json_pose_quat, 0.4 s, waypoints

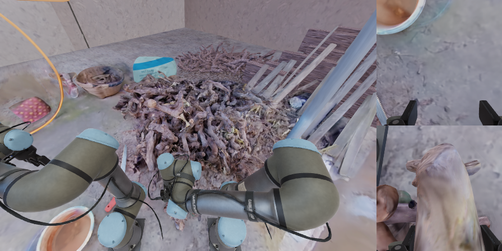R 134 -6 226, -29 -12 -95, -11 99 -9, 73. L 269 700 378, 0 -1 -100, 19 98 -1, 74. Camera -114 -67 1073, 70 0 -71, 0 -100 0
{"right": {"position": [0.134, -0.006, 0.226], "rotation": [0.151, 0.045, -0.986, 0.053], "gripper": 0.073}, "left": {"position": [0.269, 0.700, 0.378], "rotation": [0.001, -0.095, -0.996, 0.003], "gripper": 0.074}}

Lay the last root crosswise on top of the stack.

{"right": {"position": [0.132, -0.007, 0.212], "rotation": [0.151, 0.042, -0.987, 0.037], "gripper": 0.034}, "left": {"position": [0.269, 0.699, 0.378], "gripper": 0.073}}
